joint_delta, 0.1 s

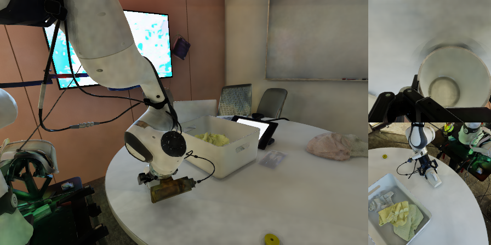R joints -52 38 41 -138 47 153 -143, 449 60 38, 8 68 -73, -99 14 2, 82. Camera 225 -549 473, 50 81 -30, 84 -54 -6

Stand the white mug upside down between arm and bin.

R500500500500500500500464
